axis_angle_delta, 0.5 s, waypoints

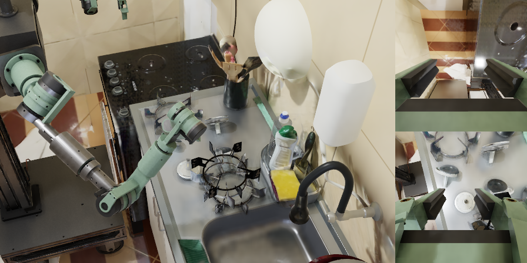R 424 -518 149, 14 43 -89, 96 -26 3, 51. L 402 457 22, -3 0 -100, 1 -100 0, 75. Camera 147 -1614 1430, 20 65 -74, 96 -29 0

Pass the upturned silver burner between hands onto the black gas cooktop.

right position: 0.1 -1.6 -1.9; rotation: 0.46 0.06 0.88 11.8; gripper: 5.2
left rotation: 0.06 0.57 0.82 0.1
